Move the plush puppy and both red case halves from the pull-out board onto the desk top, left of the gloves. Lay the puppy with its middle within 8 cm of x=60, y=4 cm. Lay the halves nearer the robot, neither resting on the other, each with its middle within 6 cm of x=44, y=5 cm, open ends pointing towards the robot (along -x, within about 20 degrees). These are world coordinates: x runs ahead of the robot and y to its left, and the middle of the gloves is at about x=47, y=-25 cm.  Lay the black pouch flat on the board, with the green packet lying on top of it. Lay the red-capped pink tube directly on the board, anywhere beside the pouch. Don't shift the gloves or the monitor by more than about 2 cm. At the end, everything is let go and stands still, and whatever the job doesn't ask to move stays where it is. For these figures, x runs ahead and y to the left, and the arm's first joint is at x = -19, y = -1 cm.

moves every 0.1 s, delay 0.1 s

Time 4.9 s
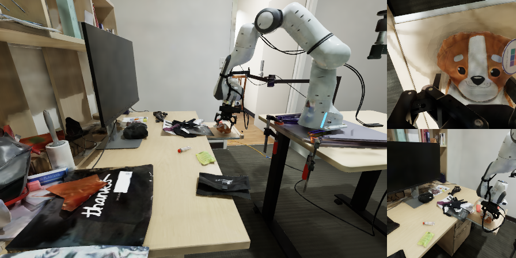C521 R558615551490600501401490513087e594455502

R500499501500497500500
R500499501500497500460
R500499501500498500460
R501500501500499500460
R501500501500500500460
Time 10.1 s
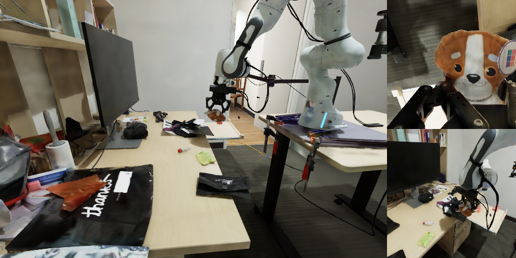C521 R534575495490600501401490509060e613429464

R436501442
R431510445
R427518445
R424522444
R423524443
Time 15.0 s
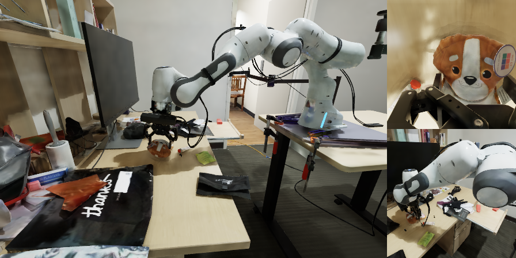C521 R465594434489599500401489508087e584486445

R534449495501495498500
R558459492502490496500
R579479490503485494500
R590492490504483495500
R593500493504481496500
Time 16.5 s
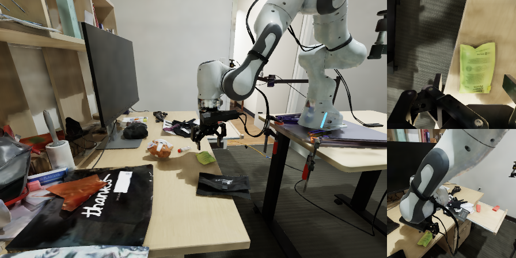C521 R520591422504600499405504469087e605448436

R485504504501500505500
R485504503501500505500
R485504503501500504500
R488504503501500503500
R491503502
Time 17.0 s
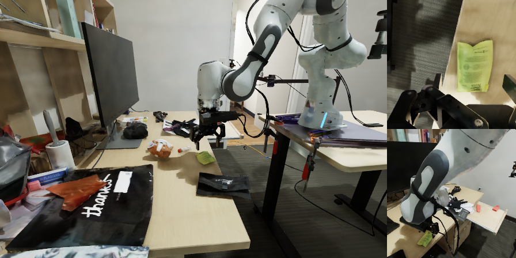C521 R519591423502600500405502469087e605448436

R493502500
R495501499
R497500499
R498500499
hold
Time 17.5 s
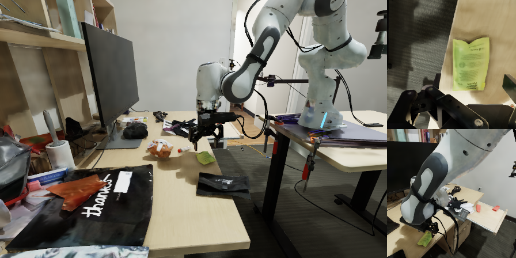C521 R517592423500600500405500468087e604449436

hold
hold
hold
hold
hold
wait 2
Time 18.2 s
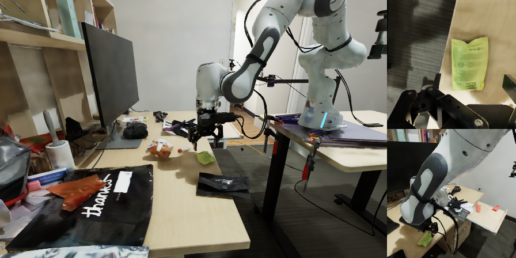C521 R516592423500600500405500468087e604450436

hold
R501507498500498500500
R500515496500496500500
R500522496500496500500
R499526498500496500500
R497525500500496501500
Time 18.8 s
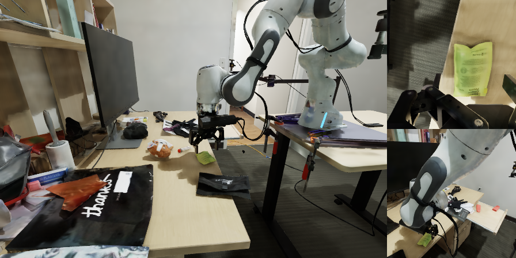C521 R518595422502600500405502468087e603451435

R496521501499497502500
R494514500499497502500
R494507499499497502500
R494502499499497502500
R495500498498497502500
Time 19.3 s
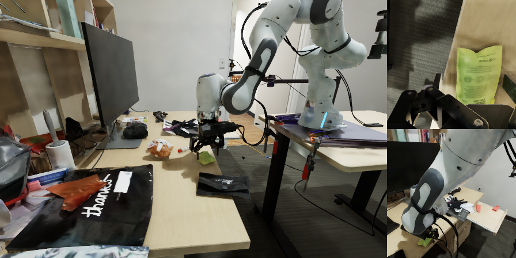C521 R518602423502600501406502467087e600455435

R496500499498497502500
R496500499499497502500
R497500500499498502460
R499501499499499501460
R500501499499500500460
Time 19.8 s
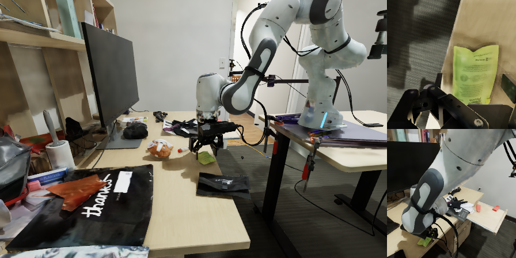C521 R517601422501600501406501465079e600456435

R501501500499500500460
R501500500500500500460
R501500500500500500460
R501500500500501500460
R501500500500501500460
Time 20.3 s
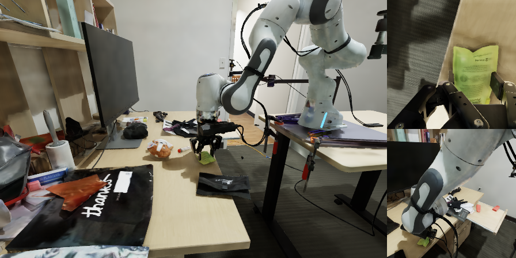C521 R517602422500600500407500464054e600456435

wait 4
R501491500
R501483500
R501472500
R501462500
R504460501
R509462502
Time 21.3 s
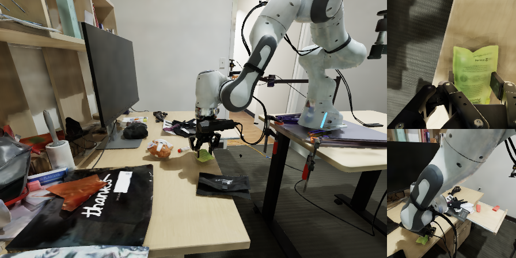C521 R514597422498600499406498465054e601454435

R512472503501500497490
R513481504502500497490
R513487505502500497490
R512490506502500497490
R510490506502500497490
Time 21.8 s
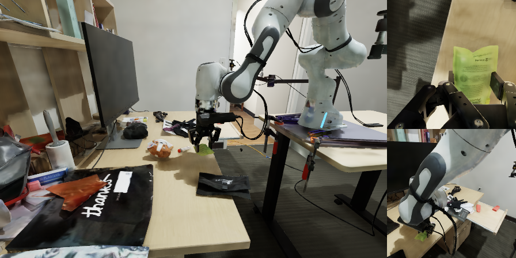C521 R514592421498600498406497465054e603450436

R509490505502500497490
R508490504502500498490
R506492502
R504495501
R502499500
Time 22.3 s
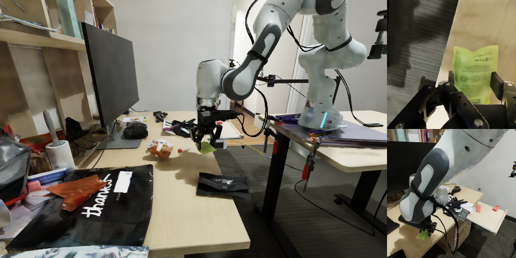C521 R517589422500600500406500465054e605448436

hold
R499502501
R498502500
R498502500
R498502500
R498502500
R498502500
R498502500
R498502500
R499501493500495500490
R501500486500490500490
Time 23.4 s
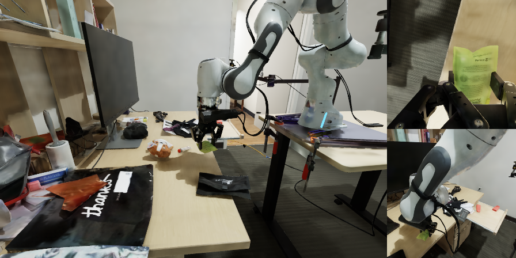C521 R517589422500600500406500465054e605447436

R504499471500480500490
R506497459499472500490
R508494446499463500490
R510493440499458500490
R511492436499455500490
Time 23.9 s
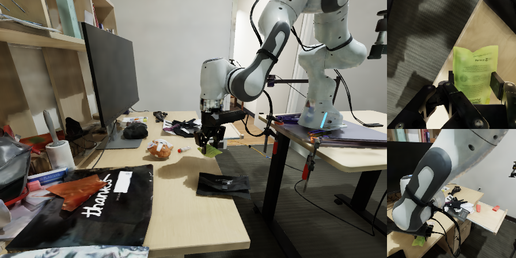C521 R520588411500600501419501441054e607447434

R512491436499454499490
R511491438499454499490
R510491440499454498490
R507500448499461498490
R505509455499467499490
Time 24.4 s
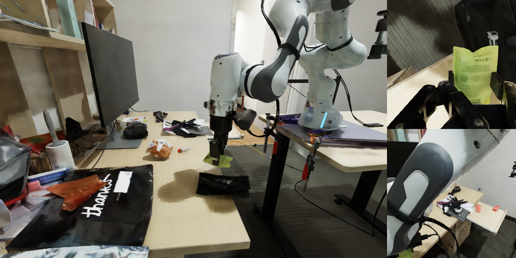C521 R526585388499600501463500407054e609448431

R500522471500478499490
R497533484500487499490
R494534492500493499490
R492530494499495500490
R491520493498496501490
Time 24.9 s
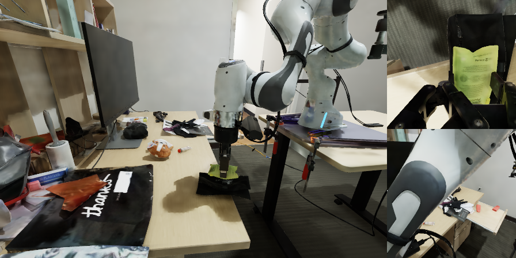C521 R529592380501600502482502402054e607453428

R490511492497497501490
R491505491497497501490
R491502491497497501490
R492502492497497501526
R493503493497497501526
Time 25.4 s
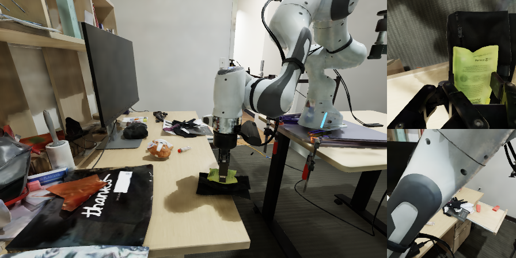C521 R528595380501600502483503401054e606456427

R494504494497498501526
R496504496498499500518
R498503497499500500509
R499501498
R500500498
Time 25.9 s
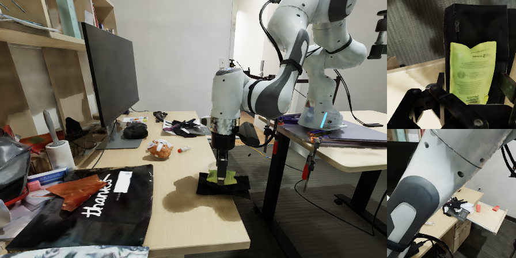C521 R526596379500600501486501401080e605457427

R501499499
hold
hold
hold
hold
hold
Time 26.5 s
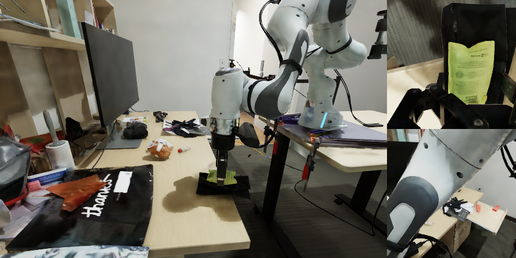C521 R526596378500600500485500401080e605457427

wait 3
R501488500
R501477500
R496462510500497500500
R493450521500494499500
R486460546501484498500
R480474567502477498500
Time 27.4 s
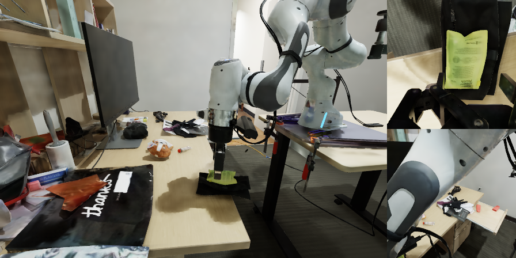C521 R522588379498600498489498401080e605454429

R476490581503471497468
R474500586503468497468
R474503582502467498472
R473502578502466498482
R472502575502465499492
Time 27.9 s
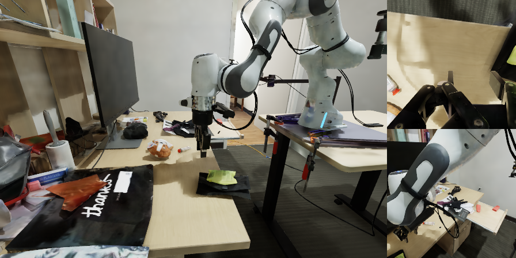C521 R510585407499600499524499403052e599450442

R470502573502465500500
R470503568501467500500
R468504563501469500500
R470508553501473500500
R473511545502476499500
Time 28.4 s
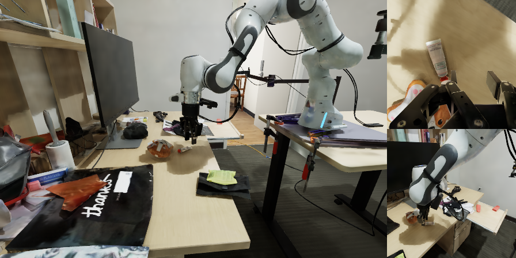C521 R499586435499600498560499420047e593451456

R482517528502481499500
R488521516502485498500
R494517506502491498500
R496511501502494499500
R496505501502497499500
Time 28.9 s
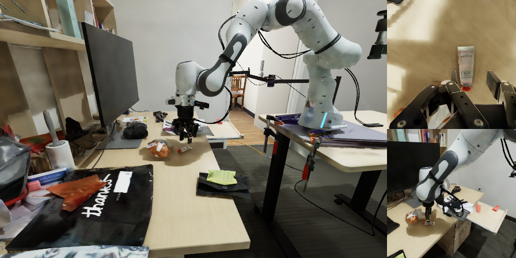C521 R494591444500600498574499433047e589456462

R496500502502498500500
R496499504
R497500504502498499500
R498500503
R499501502
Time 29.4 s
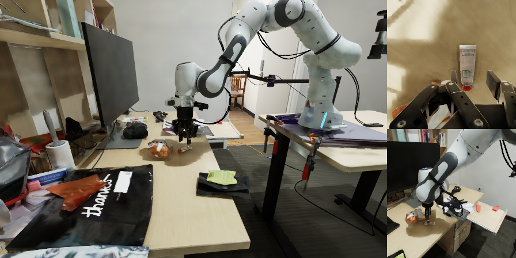C521 R493592444499600499576500435047e588457462

hold
hold
hold
hold
hold
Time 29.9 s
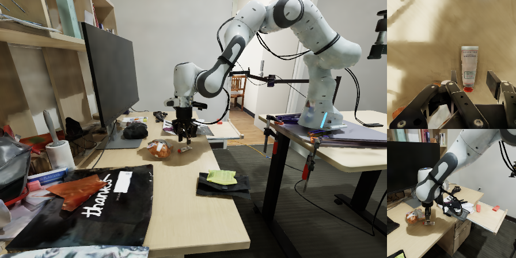C521 R493592445501600500577499436047e588458463

hold
hold
hold
R499507499
R498514498
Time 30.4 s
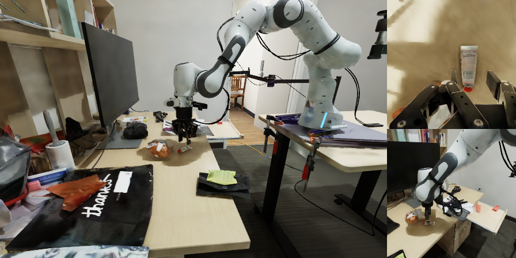C521 R493592445501600500576499435047e588458463

R499521498
R499525499
R498523499
R497519499
R494512498500499503500
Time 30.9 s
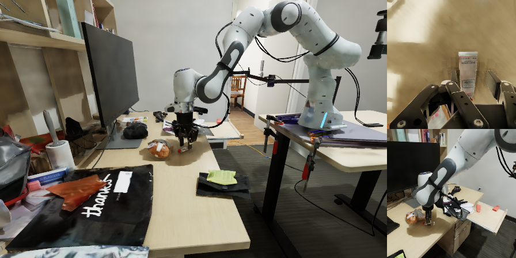C521 R495599445503600500576497435047e586462463

R493506498500499504500
R493502498500499504500
R494501498500499504500
R494501498500500503500
R495501498500500503500
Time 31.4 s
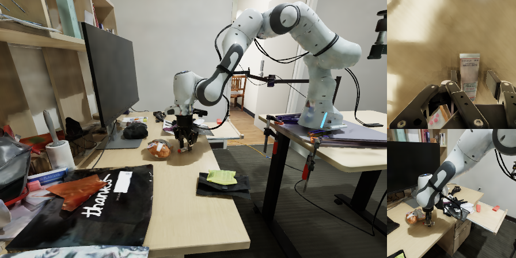C521 R494601445503600500576498436047e585464462

R496501498500500503460
R498502499500500502460
R500501500500500501460
R501501502500500500466
R502500502500500500475
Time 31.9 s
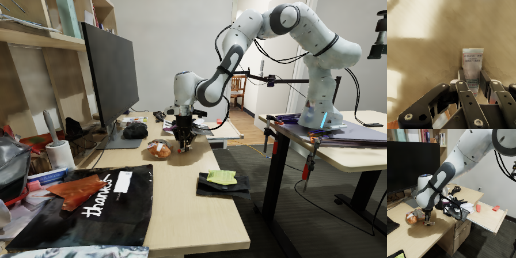C521 R493601444500600500577500436025e585464462

R502500502500500500475
R502500502500500500475
R502500502
R502500502
R502500502
R502500502
R502491502
R502482502
R502472502
R502462498
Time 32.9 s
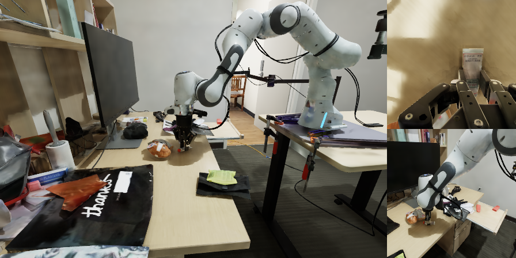C521 R493600445499600500576501436024e586463462

R504461496
R507463496
R510473496500500497490
R511482496500500496490
R511488496500500496490
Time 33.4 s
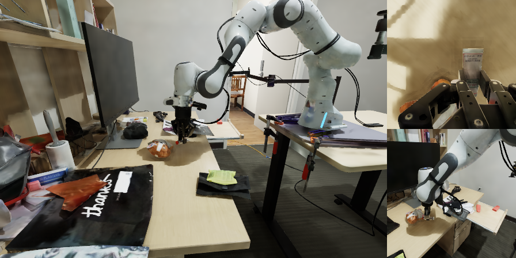C521 R491591445497600500576503435024e588458463

R510491496500500496490
R509491496500500496490
R508491496500500496490
R506491496500500497490
R504493497
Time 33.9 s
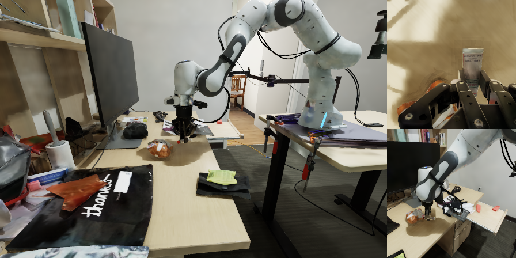C521 R492590445499600501577501436024e589457463

R502496498
R502499499
R501502499
R501502499
R500502499
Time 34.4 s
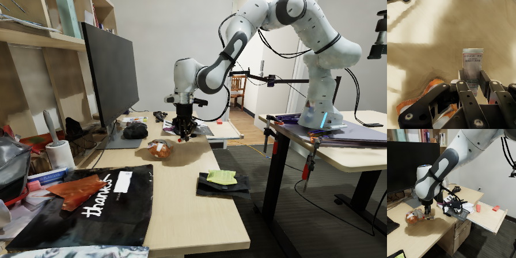C521 R493588444500600501577500436024e589455462

hold
R498501499
R498501499
R498501500
R498501500
R498501500
R506500507499498500490
R513500514499497500490
R529499528499494500490
R542496540499491501490
R557493551499488502490
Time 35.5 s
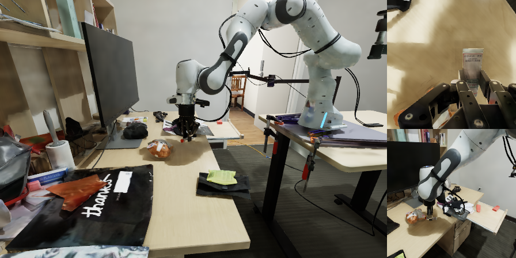C521 R498590448502600500577499436024e591453465

R567490558500486502490
R574488561500485502490
R577487562500484502490
R578486561500484502490
R578486561501483502490
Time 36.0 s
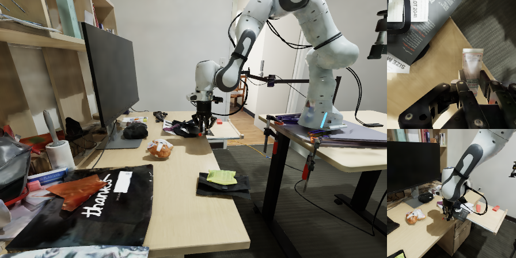C521 R520590470502600499585498447024e599441474

R575488562501483502490
R572490562501483502490
R565496565501483503490
R559501568501483503490
R550509572501483503490
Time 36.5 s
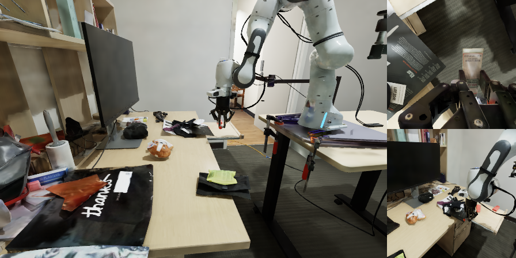C521 R547589494502600499592497460024e610431486

R543516574500483503490
R532523576500483503490
R524531577500483502490
R517539576500483502490
R511544576500483502490
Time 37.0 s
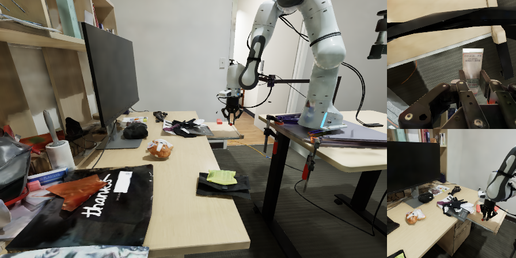C521 R565595522502600499597498475024e615433501

R504547568501485502490
R501549560501486502490
R496550539501489502490
R492550523501492502490
R489543512501494502490
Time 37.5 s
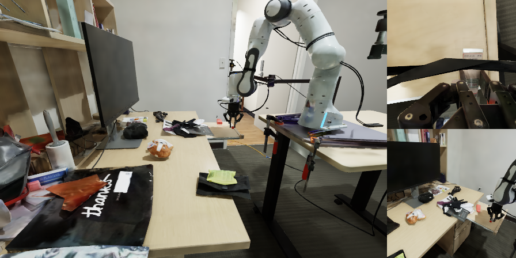C521 R571609543502600499599498486024e613444517

R489537507501494502490
R490525508502494502490
R491516509502495502490
R492509509503495502490
R493506509503495501490
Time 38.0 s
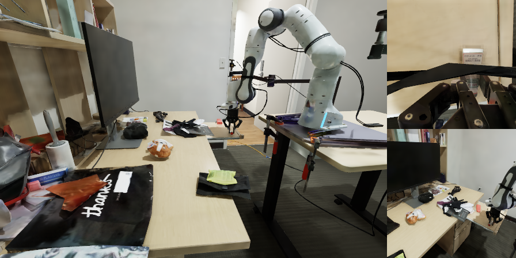C521 R570618543501600498599499487024e609452521

R494505508502495501514
R494505507502495501514
R495506506502496501514
R497505504501497501506
R498504502
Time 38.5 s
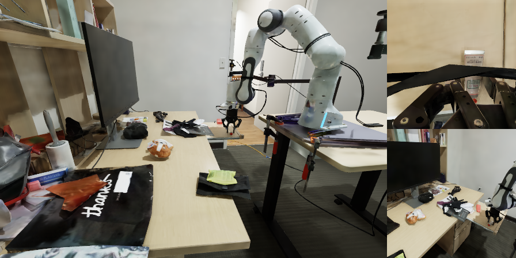C521 R569619545500600499600500490038e609453522

R499502500
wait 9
R500490500
R500479500
R488468506504495503500
R477457511507490506500
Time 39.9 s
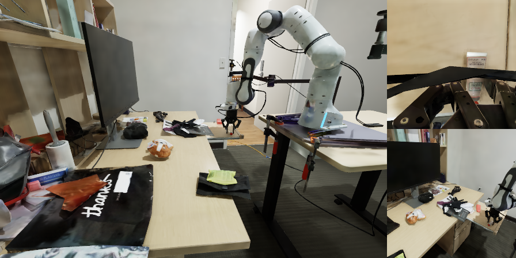C521 R568619546499600500600501492038e608454521

R463455517513482509500
R454456521517476511500
R449461522521472511500
R445465522523471511500
R446474523524473509523
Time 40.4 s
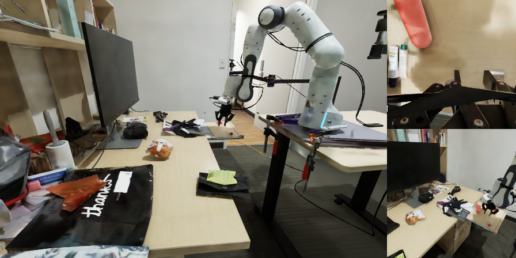C521 R552606554483597516597513519038e605450514

R447483524524475508523
R454501523518482505520
R461515523512488503510
R472522522507494502500
R480522521505497502500
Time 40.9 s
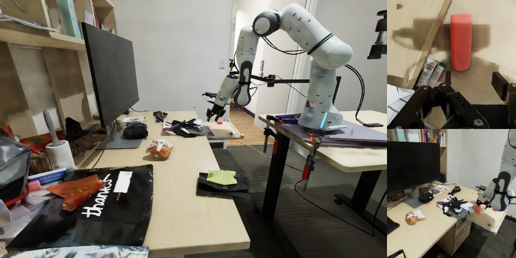C521 R536603561470590531587513547062e593457502

R487514516503499502500
R491506511
R493499508
R495495506
R496493506
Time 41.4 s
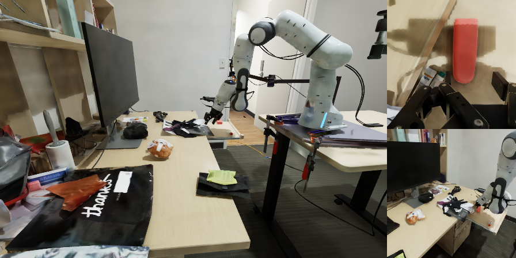C521 R532609564468589533585512551062e590465503

R497494505
R498495504
R500496502
R500497500
R500497499
